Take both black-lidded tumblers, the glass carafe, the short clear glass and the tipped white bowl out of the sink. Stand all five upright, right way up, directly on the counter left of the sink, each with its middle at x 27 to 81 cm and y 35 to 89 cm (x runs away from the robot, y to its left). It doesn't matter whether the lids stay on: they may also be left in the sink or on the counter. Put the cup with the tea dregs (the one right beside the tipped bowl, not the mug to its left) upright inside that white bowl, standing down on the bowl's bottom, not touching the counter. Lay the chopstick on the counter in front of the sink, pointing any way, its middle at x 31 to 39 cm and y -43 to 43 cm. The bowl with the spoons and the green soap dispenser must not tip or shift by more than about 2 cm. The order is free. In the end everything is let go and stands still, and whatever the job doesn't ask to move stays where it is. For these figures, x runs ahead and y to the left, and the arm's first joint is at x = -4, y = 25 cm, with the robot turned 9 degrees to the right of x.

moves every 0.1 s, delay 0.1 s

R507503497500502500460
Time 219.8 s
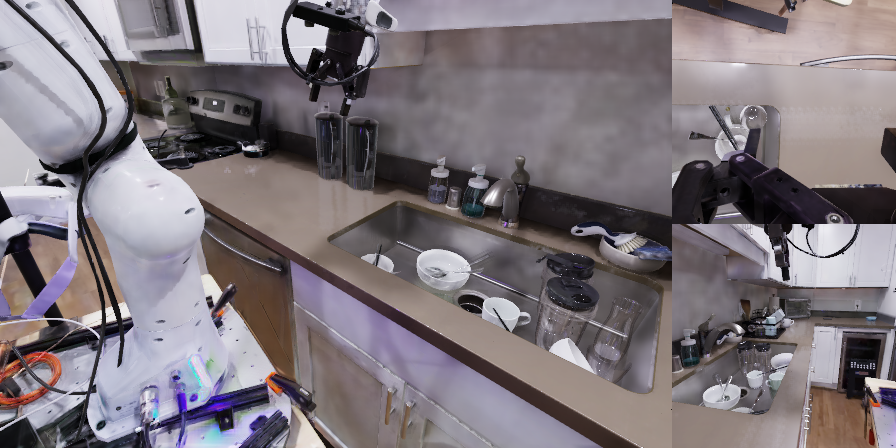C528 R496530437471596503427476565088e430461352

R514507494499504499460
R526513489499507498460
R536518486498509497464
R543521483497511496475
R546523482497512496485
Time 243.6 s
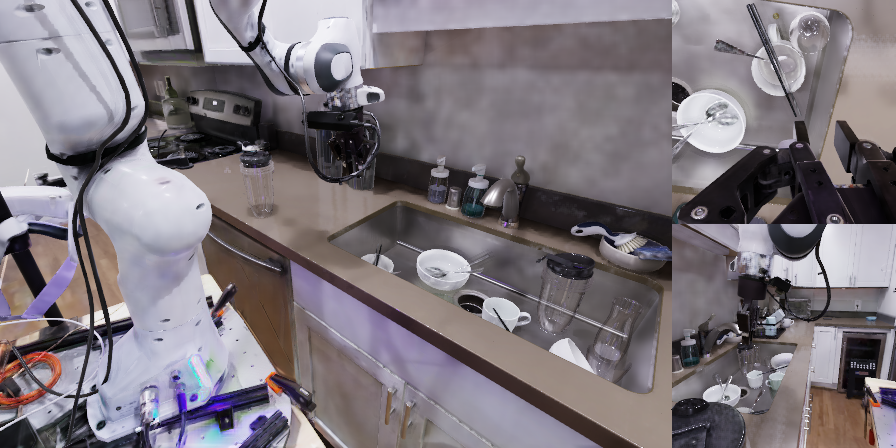C528 R516573455514599510421505562026e439462363

R544497472503504497500
R545498473503504497500
R546499474503504497500
R547499474503504497500
R547500474503505497500
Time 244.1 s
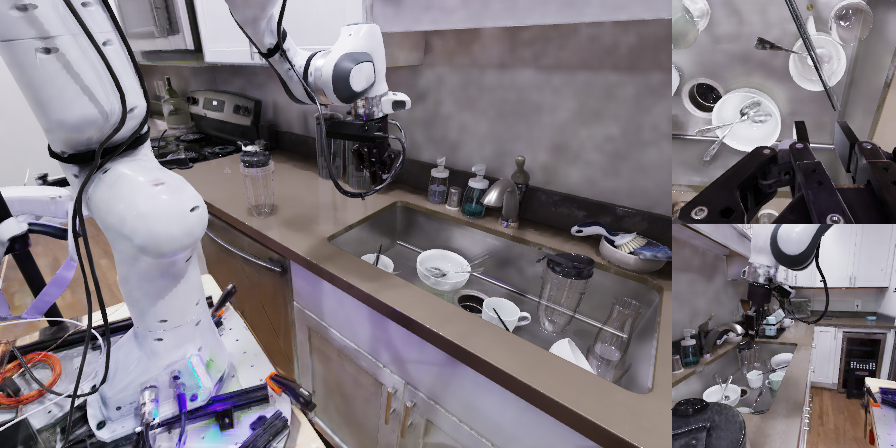C528 R530575445517598511426505567026e442462363

R548500475503505497500
R548499475503505497500
R549499476503504497500
R550498478503504497500
R552497479504505498500
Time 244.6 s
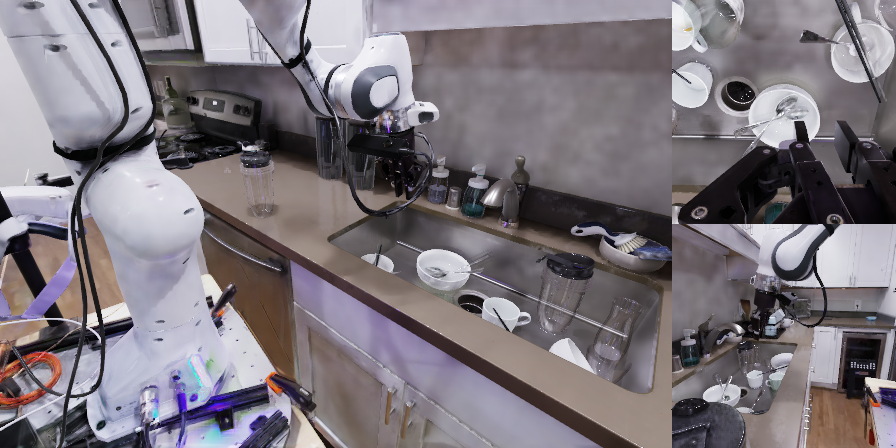C528 R546580434522597512431507572026e447464364

R552497481504505498500
R554498482504505498500
R555498482504505498500
R555499483504505498500
R556498484504505498500
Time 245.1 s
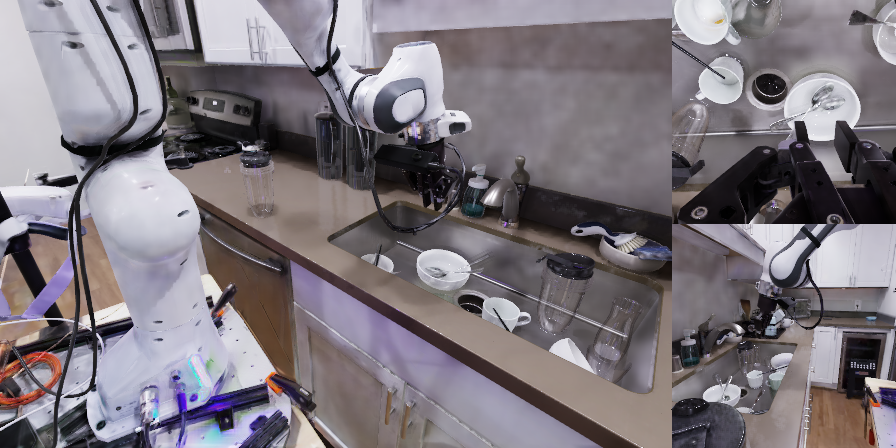C528 R561583425525596513437506578026e455466368

R557498484504505498500
R557498485504505498500
R558498485504505498500
R559498486504504498500
R559498486504504497500
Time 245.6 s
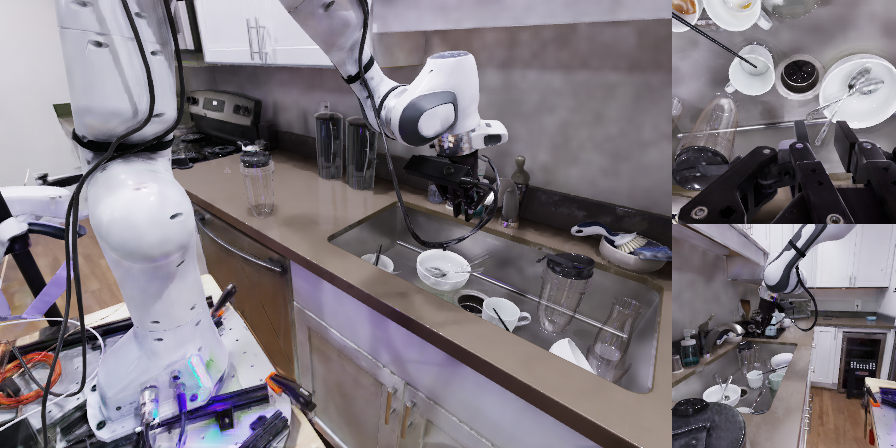C528 R578586418528595513443505582026e464470372

R560498487504504497500
R560498488504504497500
R560498489504504497500
R561498490505504497500
R562498491505504497500
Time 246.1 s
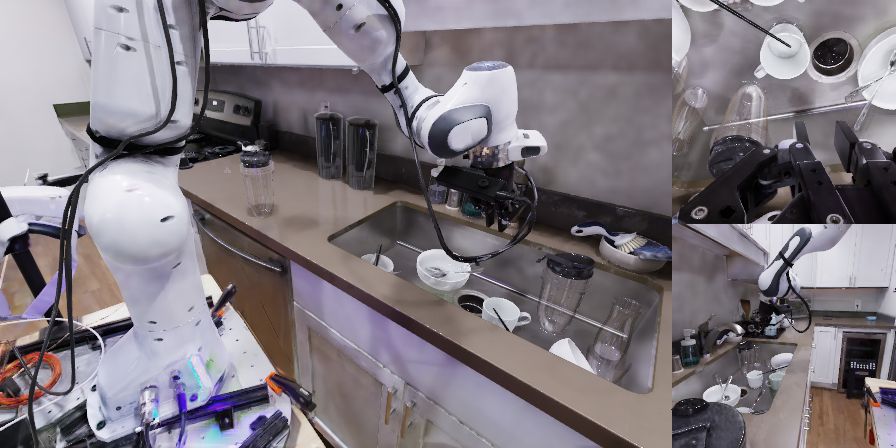C528 R593589412531594513448505586026e473476375

R562498492505504497500
R562498493505504498500
R561498494505504498500
R560497495505504498500
R559497495505503499500
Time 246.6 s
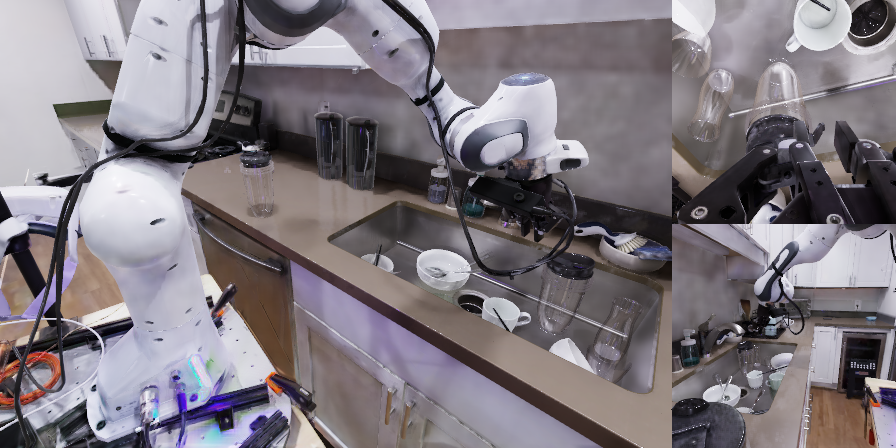C528 R611593407536592513455505589026e485485376

R557497495505503500500
R553496496505503500500
R545494498505502500500
R539493500505502500500
R533491502505501501500
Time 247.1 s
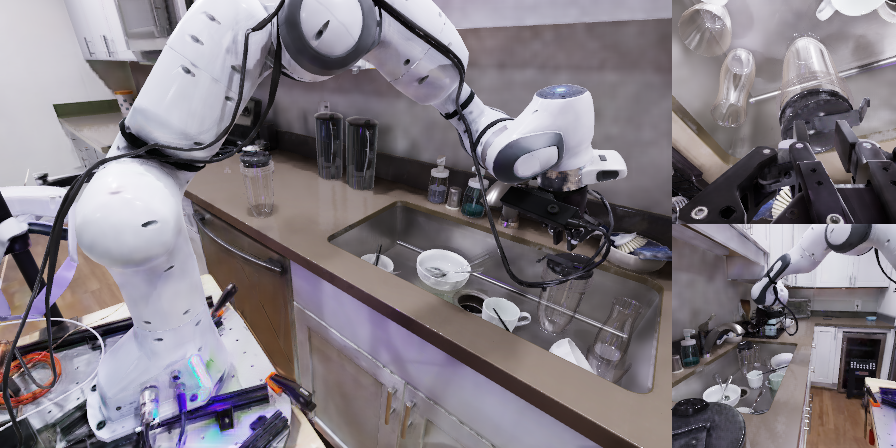C528 R628596403539591513460504592026e495496377

R528490502505501501500
R525488502505501501500
R522488502505501501500
R519488502505501501500
R518488502504501501500
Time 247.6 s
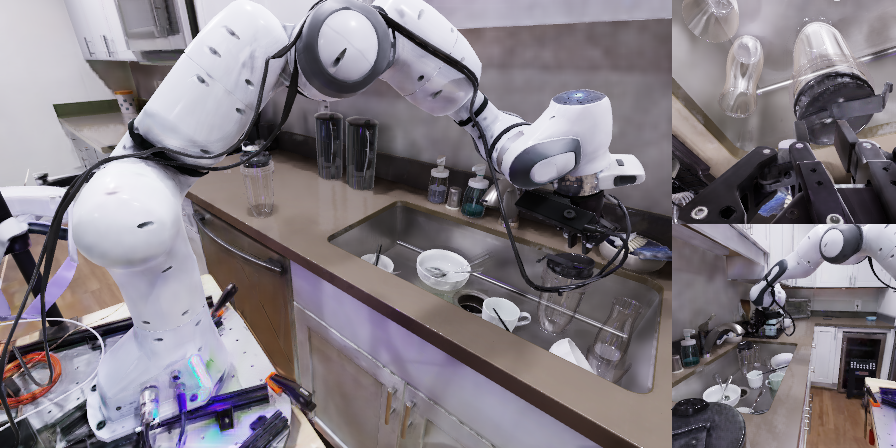C528 R634597402540591513461504592026e499502377

R515487503504501501500
R514487503504501501500
R513487502504502502500
R511487502504502502500
R509486502504501502500
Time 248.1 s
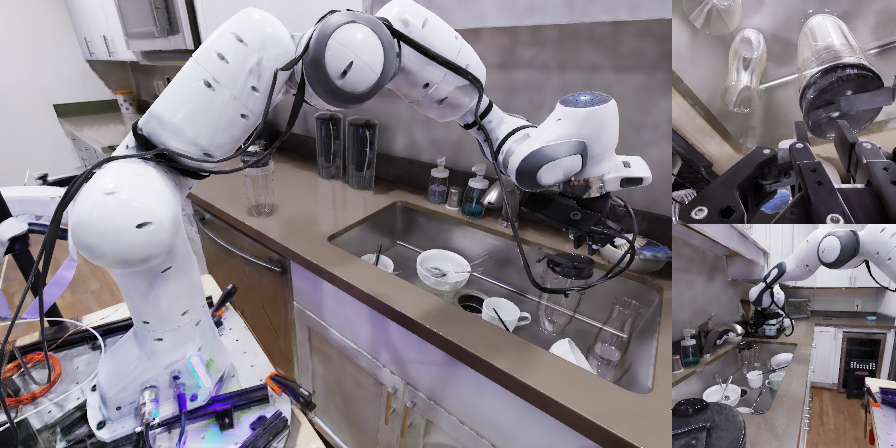C528 R638598402540591513462504592026e501505377

R507486502504501502500
R506486502504501502500
R506486502504501502500
R505485502504501502500
R505487501503500501500
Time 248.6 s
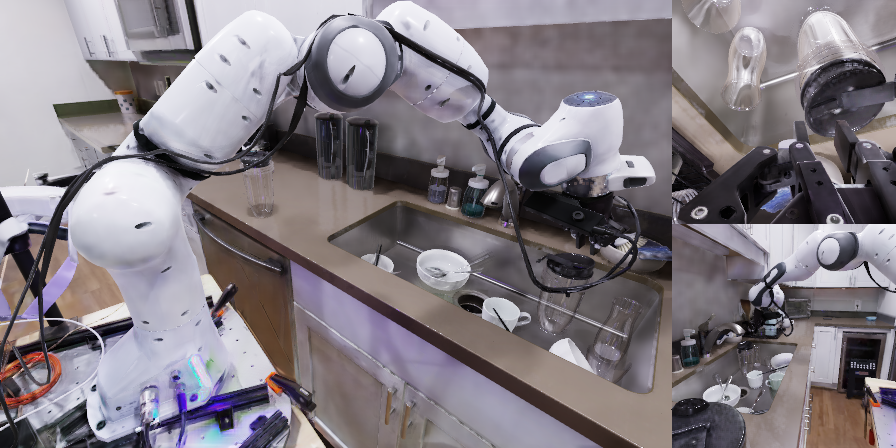C528 R639597402540591514463502593026e501506376

R503492501
R501497501
R499500502
R499502501
R499502501
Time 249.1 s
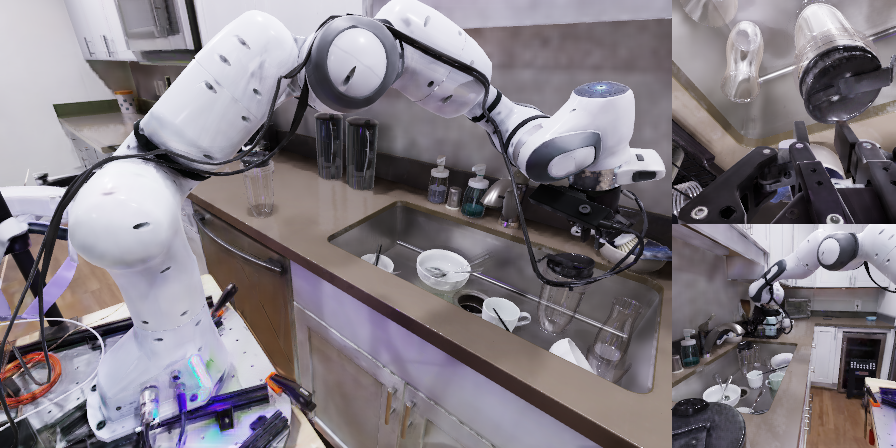C528 R640594402539591516463500593026e501506376

hold
hold
hold
hold
hold
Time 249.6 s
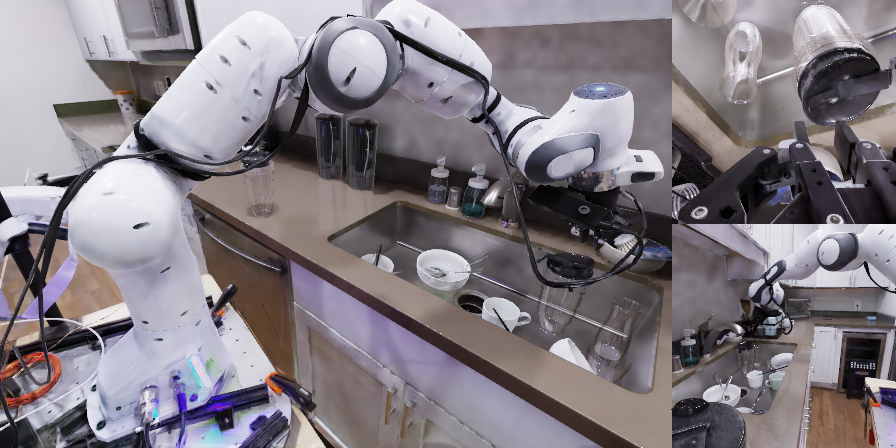C528 R640595403539591516462500593026e502506376

R505505501
R509511503
R518522507
R523529509
R522527509
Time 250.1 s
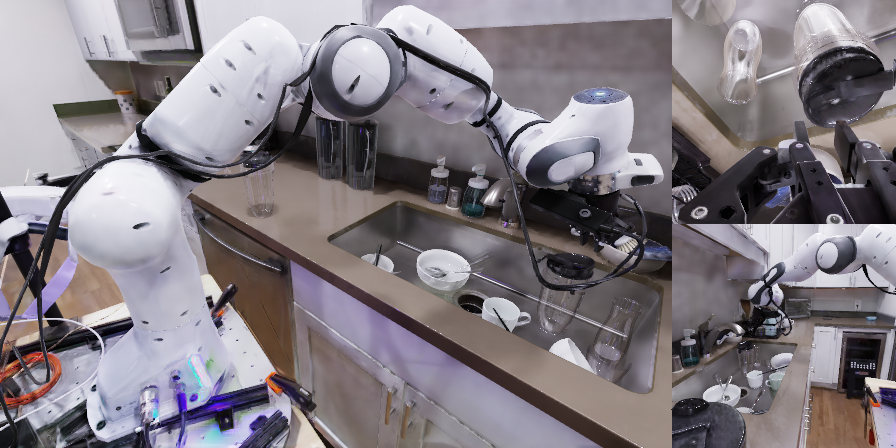C528 R641598403539591516462500592026e503509376

R519527507
R514524506
R511520505
R509517504
R507514504
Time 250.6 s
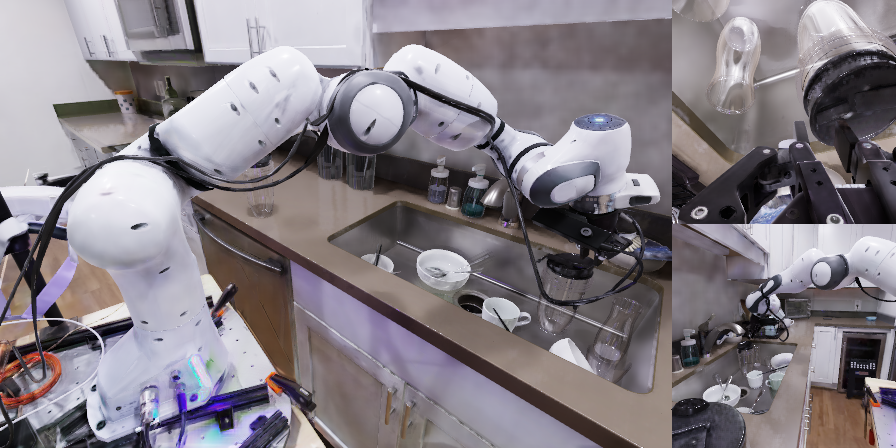C528 R646608405539591516460501592026e507520377

R506509503
R504508503
R503507503501503501500
R502508502501503501500
R501509502501503501500
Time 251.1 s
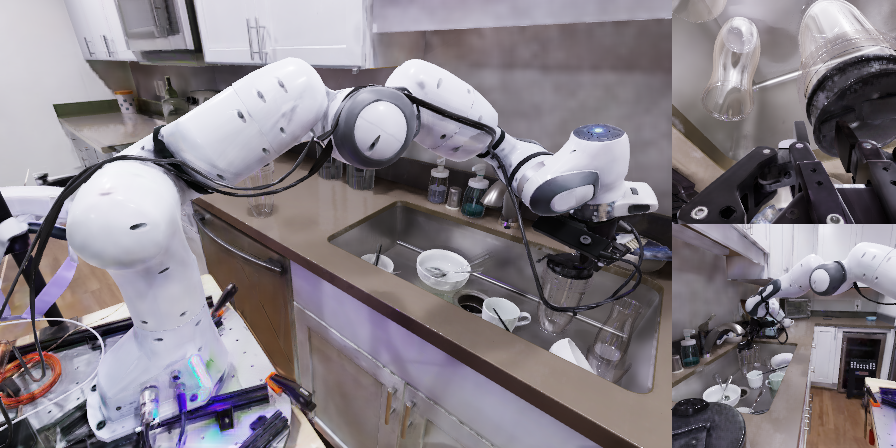C528 R647612405539591516460501592026e509525376

R501508502501503501500
R501505502
R502502502
R502501502
R501500502
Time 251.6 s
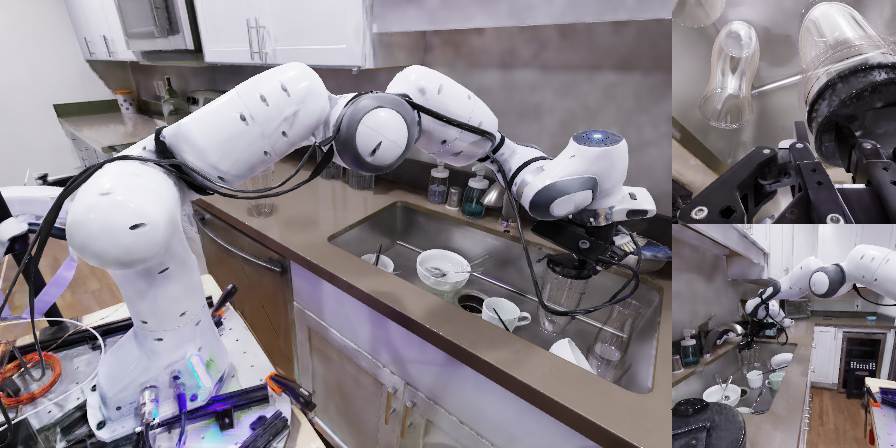C528 R647614405539591516460501592026e509527376

R501500502
hold
hold
hold
hold
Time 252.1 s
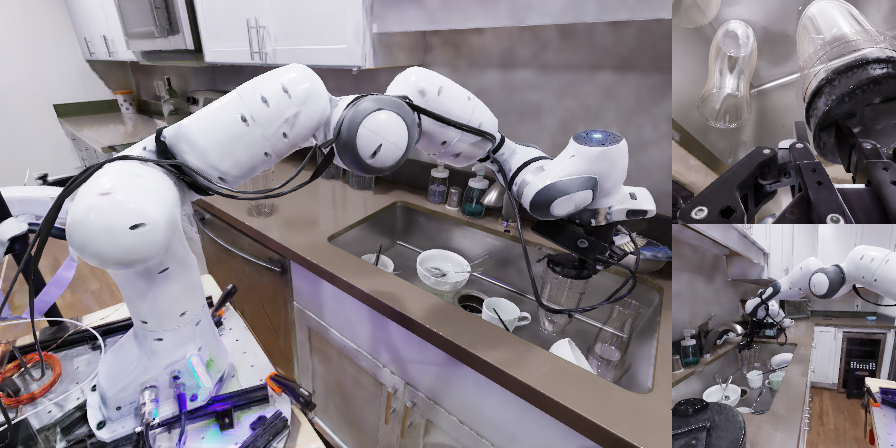C528 R648614406539591516463499593026e509527376

hold
hold
hold
R500500499499500500474
R500500499499500500474
R500500499499500500478
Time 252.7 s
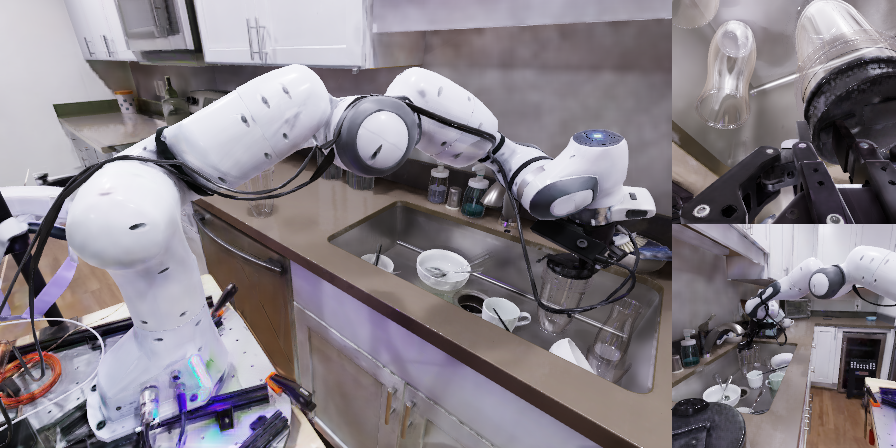C528 R648614406539591516463499593012e509527376

R500501499499500500488
R499502499499500500492
R499501499499500500492
R499501499500500500492
hold
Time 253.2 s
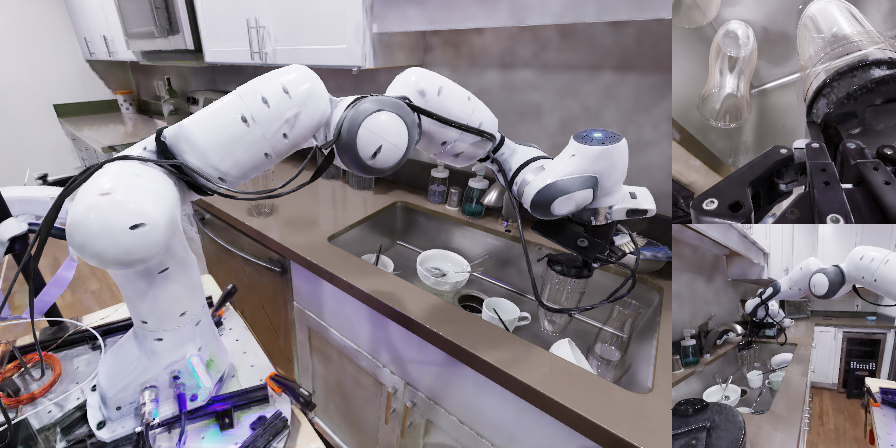C528 R648614406539591516463500593008e509527376

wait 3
R499493499
R499485499
R499470499
R499454498
R499431497
R497415497
R495430498
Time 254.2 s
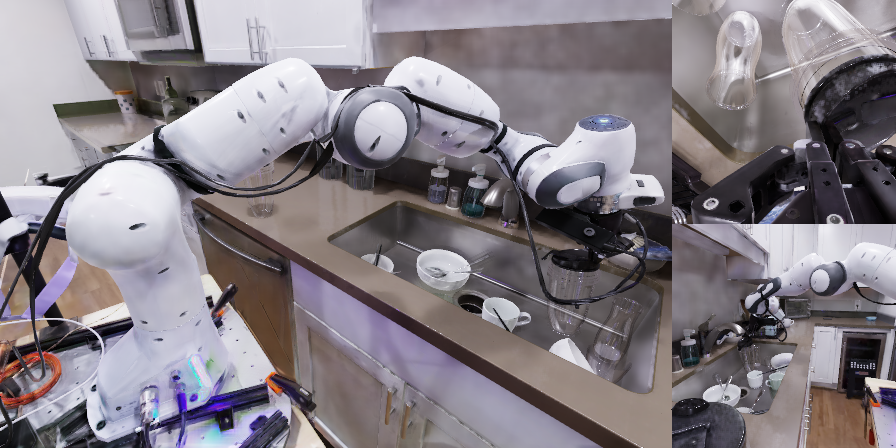C528 R649602405539591516462500593007e508522376

R482434491
R469439482
R459450475
R451456473500499501493
R448462473
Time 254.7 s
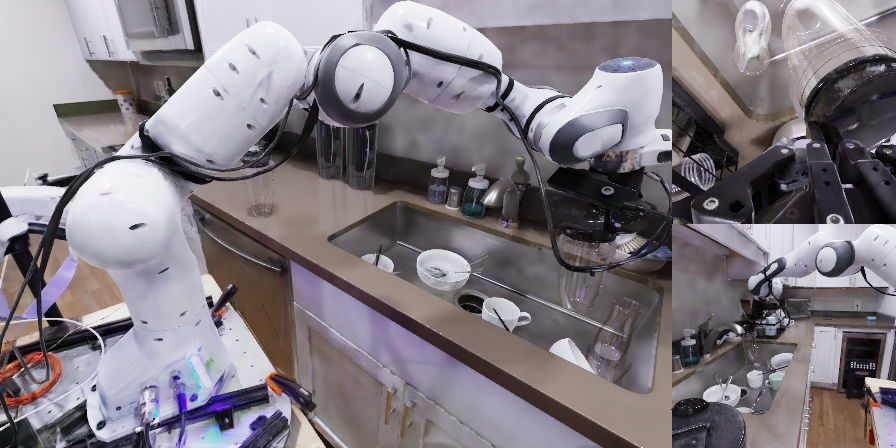C528 R644583399539591515464499593007e502506373

R446467474500497499493
R446469475500497499493
R446469475500497498493
R445469478501497498493
R445468481501497497493
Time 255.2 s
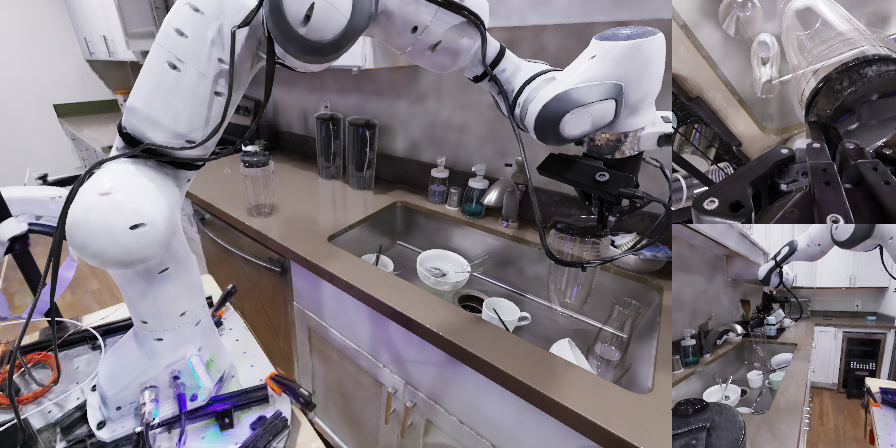C528 R631576390537592515464499593007e492490370

R443469488501497497493
R441470494501496497493
R441472503501496497493
R441474509501496497493
R444477517501496496493
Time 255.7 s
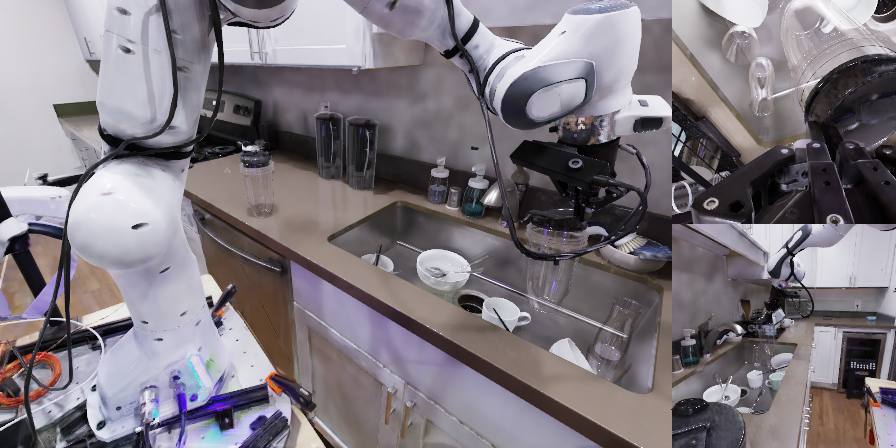C528 R612569388535592516462498592007e477476366

R446479521501496496493
R449481526501497496493
R452483529502498497493
R455483531502499497493
R456483531502499497493
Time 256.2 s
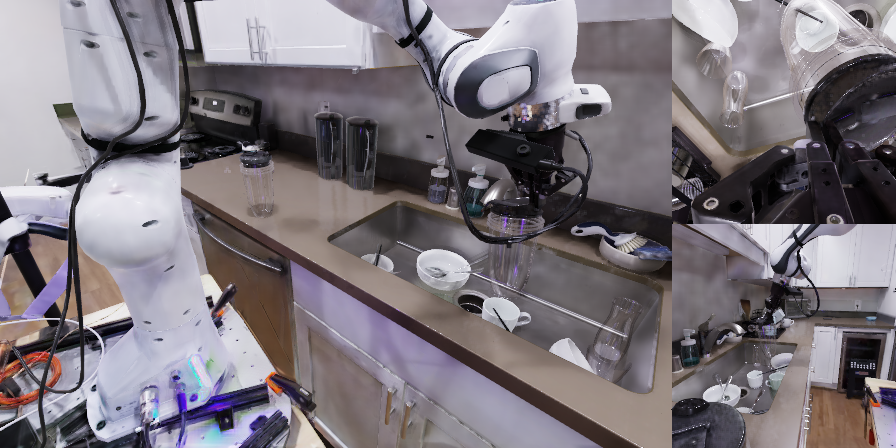C528 R595566398534593517457499590007e464469365

R457483532502499496493
R458483532503499496493
R458483532503499496493
R458483531503499496493
R459483530503499496493
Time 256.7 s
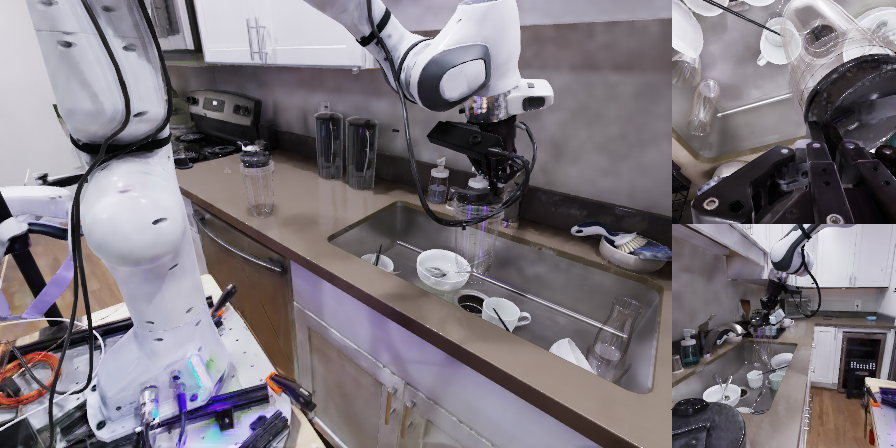C528 R583565409533593518455498589007e456466364

R459482531503499496493
R459482531503499497493
R460482531503498497493
R460483531503498497493
R460484531503499497493
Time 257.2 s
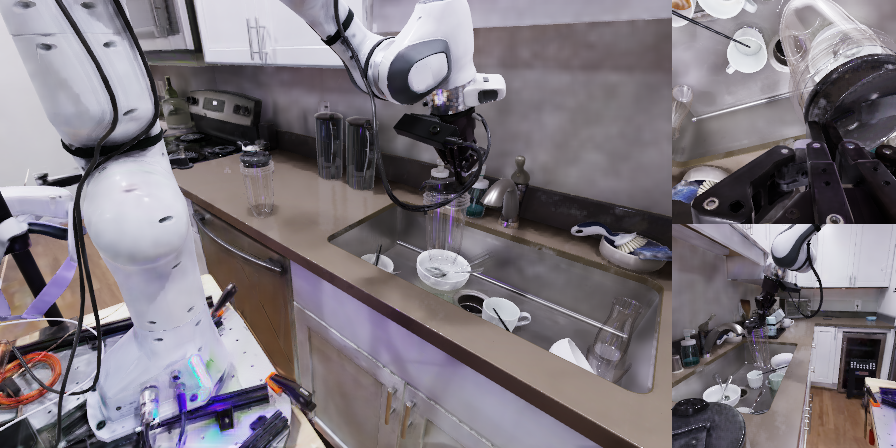C528 R569564421532593519452498588007e448463362

R460484531503499497493
R460484531503499497493
R460483531504498497493
R460483530504498497493
R461483530503499497493
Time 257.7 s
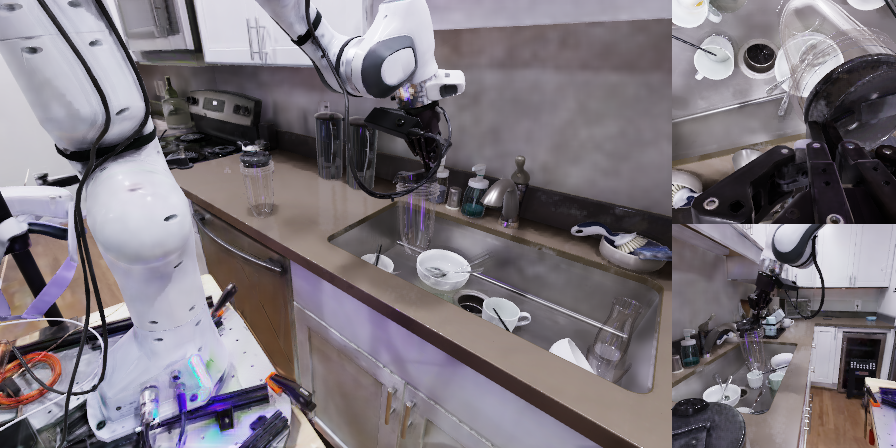C528 R553562435531593521450497586007e442462361

R461484530503499497493
R461484530503499497493
R461485530503499498493
R461485530503499498493
R461485529503498498493
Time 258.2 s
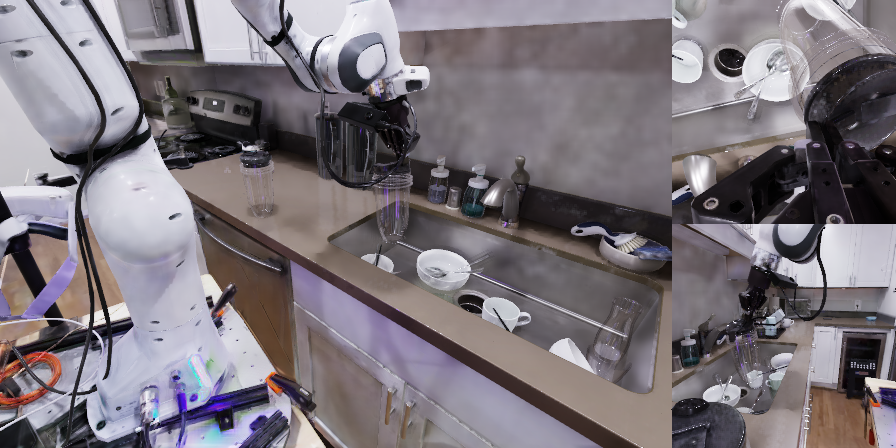C528 R540561448530592523448496585007e437462360

R461484529503498498493
R461484529502498498493
R461484528
R461485528502499499493
R461486528
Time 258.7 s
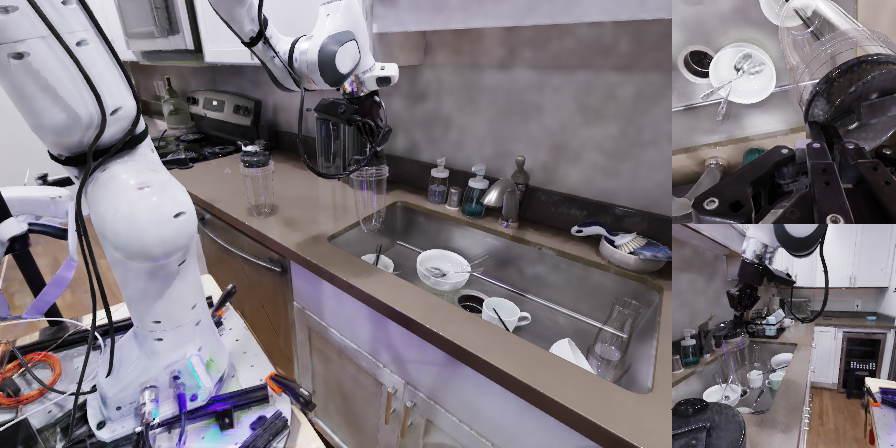C528 R526559461530592525445496583007e434462361

R462486529502499499493
R464485530
R465485532502499499493
R466484533501499500493
R467485535
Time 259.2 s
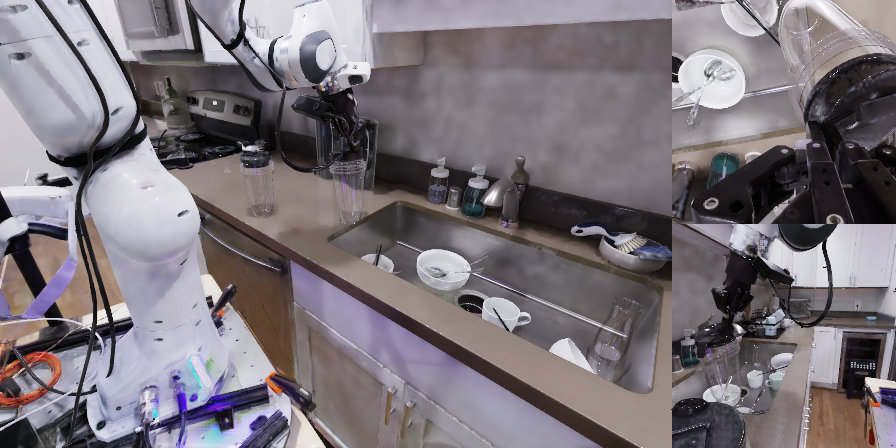C528 R512559472529592526443495582007e432462362

R468486538501499500493
R469488540
R470490542502499500493
R471490543
R472491543502499501493
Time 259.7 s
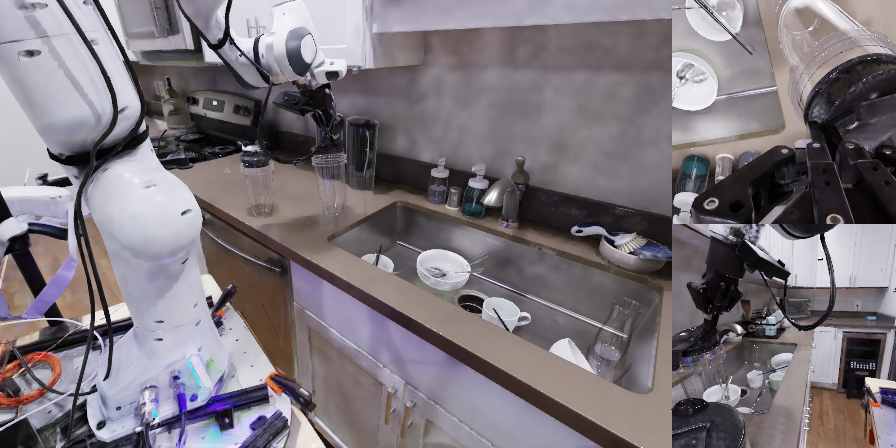C528 R499558485529592527441495581007e433462366

R472491544
R472491545501499501493
R472492546
R471492547501499501493
R471492547
